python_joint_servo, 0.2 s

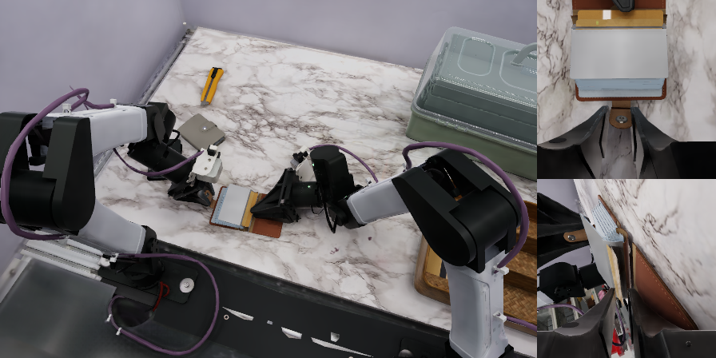R joints 49 125 57 35 -42 68, 202 132 20, -9 91 -40, 0 -40 -92, 12. L joints 11 80 38 -56 48 101, 190 244 40, 5 -74 -67, -100 -7 1, 20. Camera -119 0 714, 49 16 -85, 30 -95 -1
right.servo_j([0.851, 2.174, 0.992, 0.608, -0.730, 1.188])
right.gripper.move(0.012)
left.servo_j([0.189, 1.401, 0.665, -0.976, 0.840, 1.763])
left.gripper.move(0.020)

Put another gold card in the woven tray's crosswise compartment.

right.servo_j([0.862, 2.192, 1.016, 0.618, -0.720, 1.193])
left.gripper.move(0.011)
